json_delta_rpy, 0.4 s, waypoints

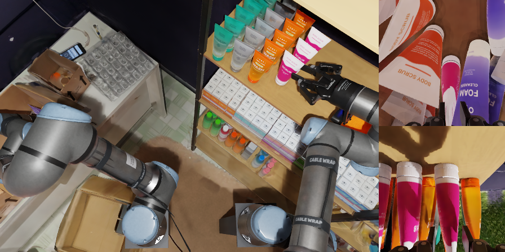R 406 -259 659, 65 68 -34, -73 68 -2, 36. L 422 628 144, 28 -30 -91, 60 80 -7, 21. Camera -12 64 1463, 31 -1 -95, -1 -100 1

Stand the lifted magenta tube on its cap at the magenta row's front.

{"right": {"position": {"x": -65.2, "y": 21.7, "z": 12.0}, "rotation": {"roll": -2.9, "pitch": 2.7, "yaw": 5.2}, "grip": 0.55}, "left": {"position": {"x": -5.7, "y": 0.1, "z": 13.8}, "rotation": {"roll": -0.1, "pitch": 0.1, "yaw": 0.0}, "grip": 0.00}}
